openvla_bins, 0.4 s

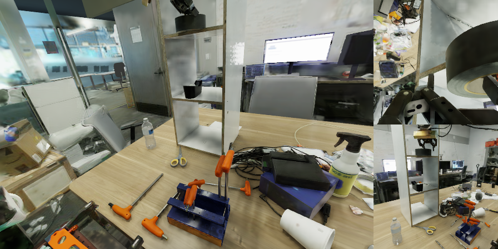R 26 -418 590, 69 57 44, -24 -40 89, 68. Camera 534, -9 -90 -43

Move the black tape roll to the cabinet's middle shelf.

128 128 128 128 127 129 69
